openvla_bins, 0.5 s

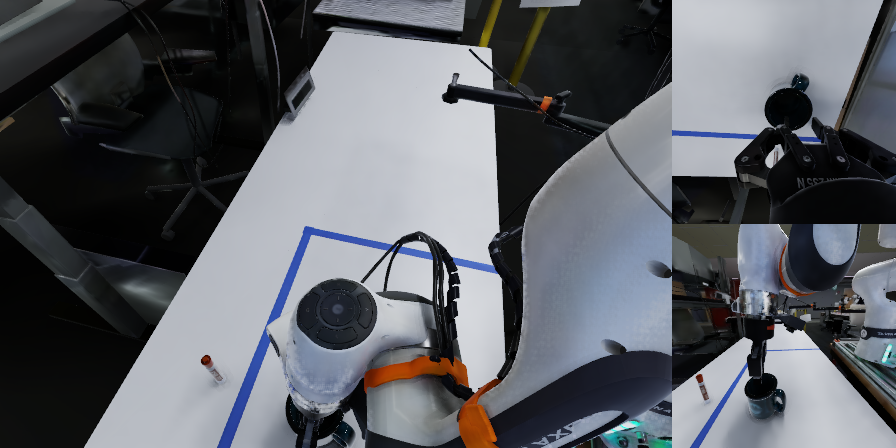R -38 298 577, -11 64 76, -17 74 -65, 45. Camera 774, 0 -64 -77

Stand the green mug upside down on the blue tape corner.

157 141 115 133 152 167 131
